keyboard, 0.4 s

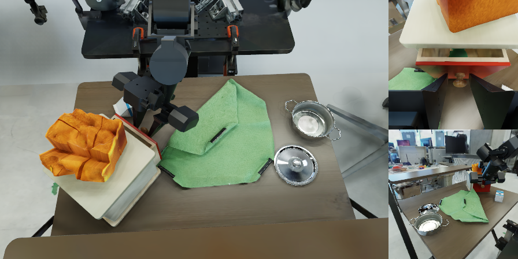R -106 492 250, -40 75 -53, -80 0 60, 33. Camera 563, 0 89 45, 100 0 0

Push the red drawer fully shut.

> a11 f3 s15 k2 j2 z2
